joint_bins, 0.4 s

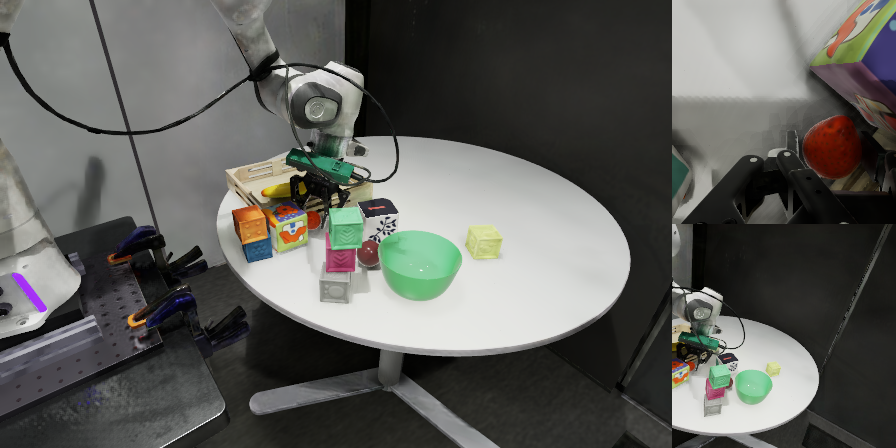R joints -3 40 3 -113 0 138 -38, 538 11 25, -24 4 -97, -59 78 18, 52. Camera 119 -682 521, 49 69 -53, 82 -57 0

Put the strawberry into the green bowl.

127 128 129 127 129 129 125 21
